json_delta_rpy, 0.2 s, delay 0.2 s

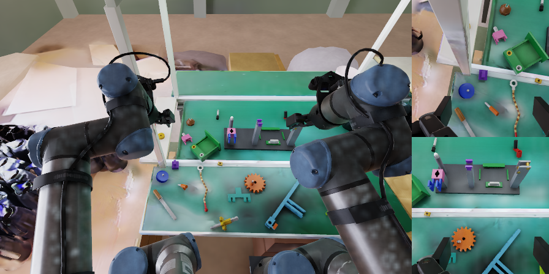R 372 -299 435, 50 -1 -87, 1 -100 2, 88. L 399 192 395, 42 -1 -91, 15 -99 8, 88. Camera -85 -1 914, 65 2 -76, 3 -100 -1

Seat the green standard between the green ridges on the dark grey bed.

{"left": {"position": {"x": 12.8, "y": -26.4, "z": -24.9}, "rotation": {"roll": -1.8, "pitch": 2.5, "yaw": 5.0}}}
